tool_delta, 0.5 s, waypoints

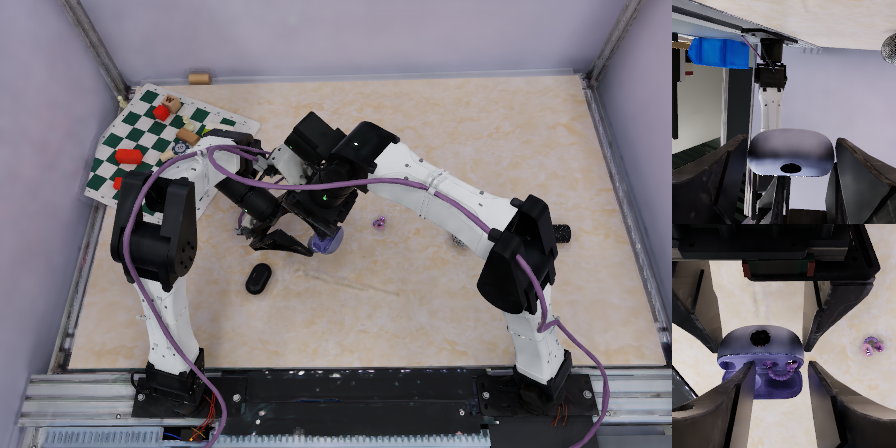R -48 801 427, -38 92 12, 45 6 89, 39. L -71 836 418, 70 57 -42, 45 10 89, 65. Camera 960, -3 88 47, 100 4 0

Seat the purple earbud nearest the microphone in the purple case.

R499500478500500500497 L500500500500500500459
